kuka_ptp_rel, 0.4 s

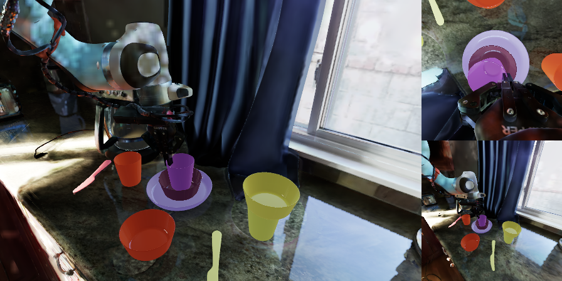R joints -4 13 14 -117 -14 130 -2, 583 67 97, 3 -13 -99, -33 93 -13, 3. Camera 193 -407 481, 68 57 -47, 64 -76 1

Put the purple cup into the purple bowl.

PTP_REL {A1 0.07, A2 0.72, A3 -0.13, A4 -0.19, A5 -0.39, A6 0.86, A7 0.33}
GRIP(0.2)
